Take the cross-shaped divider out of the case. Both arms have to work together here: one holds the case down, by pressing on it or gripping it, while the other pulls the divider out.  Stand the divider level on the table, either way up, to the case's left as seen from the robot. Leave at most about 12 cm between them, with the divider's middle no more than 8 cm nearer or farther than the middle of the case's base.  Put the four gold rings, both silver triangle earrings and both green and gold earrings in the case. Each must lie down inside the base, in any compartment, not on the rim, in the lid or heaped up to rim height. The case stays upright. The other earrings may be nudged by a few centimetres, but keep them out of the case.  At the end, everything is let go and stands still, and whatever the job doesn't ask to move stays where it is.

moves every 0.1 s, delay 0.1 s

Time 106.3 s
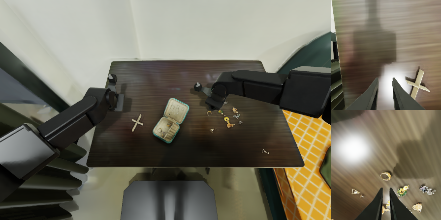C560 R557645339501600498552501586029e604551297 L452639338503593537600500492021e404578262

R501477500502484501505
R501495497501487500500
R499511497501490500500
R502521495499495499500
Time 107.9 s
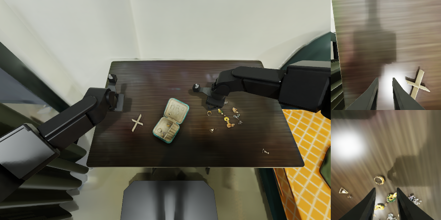C560 R557648342498600503535498594032e601551299 L452639338503593537600500492021e404578262

R501510491
R501510490
R500508492
R499503496
hold
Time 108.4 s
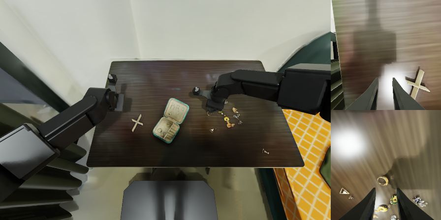C560 R557651340499600501534499594032e601552299 L452639338503593537600500492021e404578262

hold
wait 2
R499502498
R498504496
R498508496
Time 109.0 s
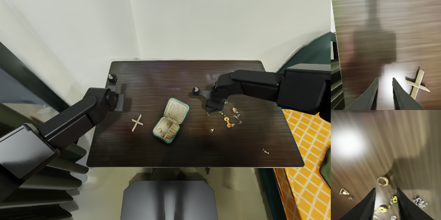C560 R558651340499600501534499594032e600552299 L452639338503593537600500492021e404578262

R497510497
R499510499
R501509499
R503509499
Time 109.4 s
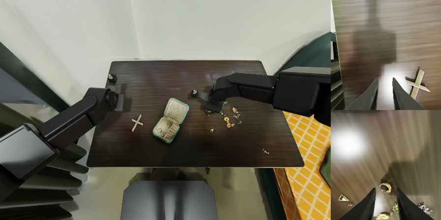C560 R556655339498600501534499594032e599554299 L452639338503593537600500492021e404578262

R503507499
R502507499
R501507500
R501506499
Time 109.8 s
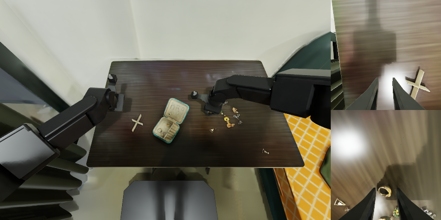C560 R557657339498600501534499594032e597555299 L452639338503593537600500492021e404578262

R501503499
hold
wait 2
R501500500499500499495
R501500500499500499495
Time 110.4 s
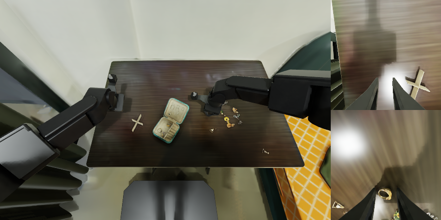C560 R557658339499600501534500594032e597556299 L452639338503593537600500492021e404578262

R499500500500500500492
R500499500500500500492
R500499500500500500492
R500499500500500500492
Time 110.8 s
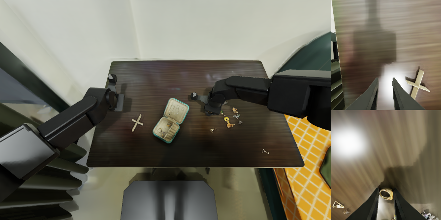C560 R557658339499600500533500594021e596556299 L452639338503593537600500492021e404578262

R500499500500501500492
R501499501500501500492
R501499501500500500495
R501499500500500500506
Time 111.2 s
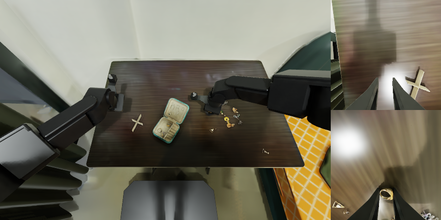C560 R557658339500600500533500594020e596556299 L452639338503593537600500492021e404578262

R501495500
R501491500
R499482501
R498474501
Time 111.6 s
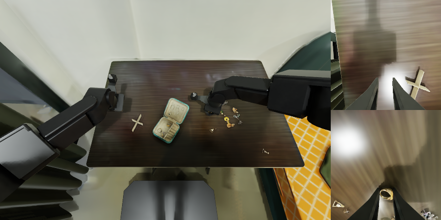C560 R557657337501600499533500594020e598555299 L452639338503593537600500492021e404578262

R500463505
R499456509
R495467509502500503500
R494481507502499503500
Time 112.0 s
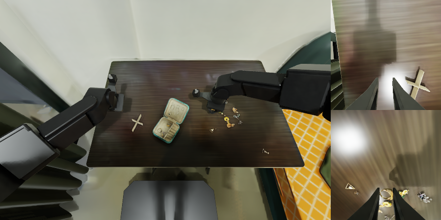C560 R558647338502600499533500594020e602551299 L452639338503593537600500492021e404578262

R496491503
R498492504
R498492504
R499492504
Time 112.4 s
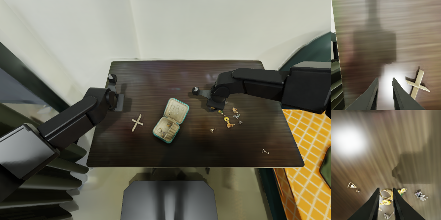C560 R557647337501600499533500594020e603550299 L452639338503593537600500492021e404578262

R499492504
R500494504
R500496503
hold
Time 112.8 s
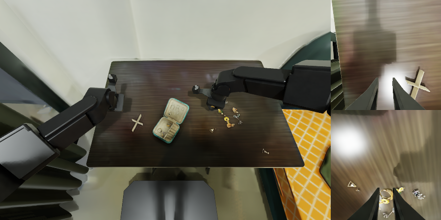C560 R557645338500600500533500594020e604549299 L452639338503593537600500492021e404578262

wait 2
R493498494501501501500
R487498488502502501500
R477498476502501503500
R471500468502500504500
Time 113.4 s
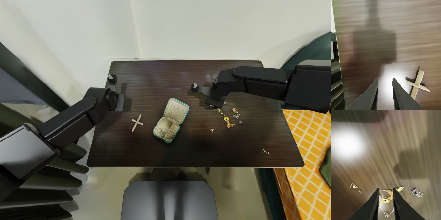C560 R553642338499600505537496593020e605550298 L452639338503593537600500492021e404578262

R474504466501499504500
R475504466501499503500
R475501468502500503500
R472501465502500504500
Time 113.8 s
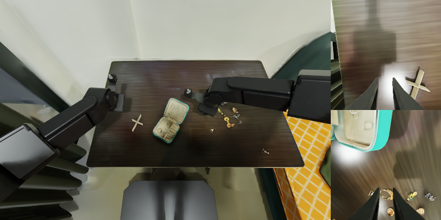C560 R543641329495599510540493591020e606553295 L452639338503593537600500492021e404578262

R470502464502500504500
R470501464503500504500
R468500465503500504500e494525488
R464499468503500505500e490527489
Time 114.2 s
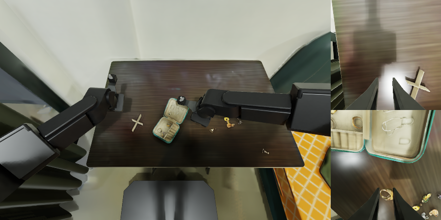C560 R536640319493598516544488589020e606559292 L452639338503593537600500492021e404578262

R457499472503501506500
R455497476504500506500
R455496487505501507500
R458497495505502507500
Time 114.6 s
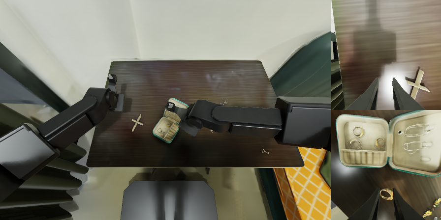C560 R521638313487596524549485586020e600566291 L452639338503593537600500492021e404578262

R460497502506503506500
R462504505503501503500
R467512505
R474516508e473515500
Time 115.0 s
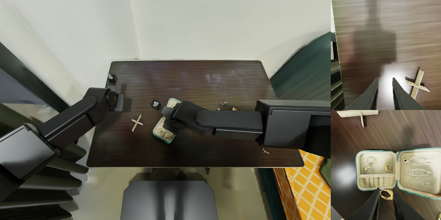C560 R507637316481594530550483585020e591571292 L452639338503593537600500492021e404578262

R488512505e485511496
R495516502
R498521498
R498523498
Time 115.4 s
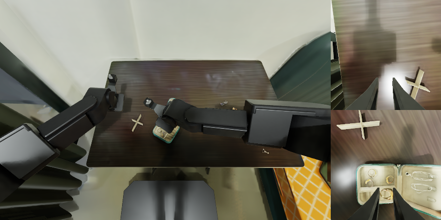C560 R504640320481593530551483584020e586573292 L452639338503593537600500492021e404578262

R495520496
R495517495
R497516495
R497516494
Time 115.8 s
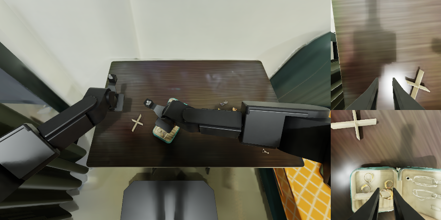C560 R503643321481593531551483584020e584574292 L452639338503593537600500492021e404578262

R497516494
R496516493
R497514493
R497511492
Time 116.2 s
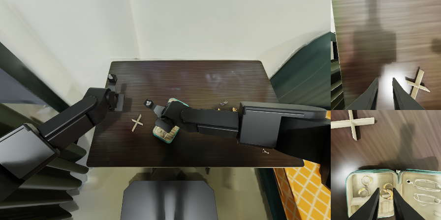C560 R503645322482593531552482584020e583575292 L452639338503593537600500492021e404578262

R497509491
R497508491
R497508491
R497508491
R497506493
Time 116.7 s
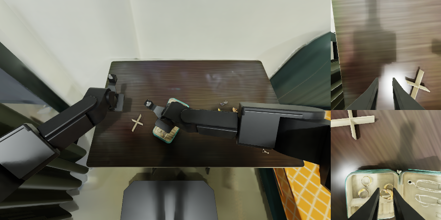C560 R502647321482594530552483584020e582575292 L452639338503593537600500492021e404578262

R499504496
R500502498
R500502498
hold
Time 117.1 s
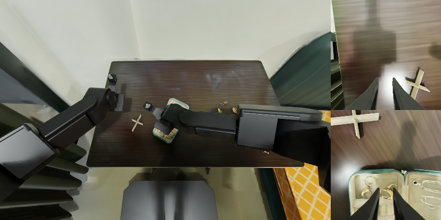C560 R502648320482594529551484584020e582576291 L452639338503593537600500492021e404578262

hold
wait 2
R498505502
R497509503
R498508502
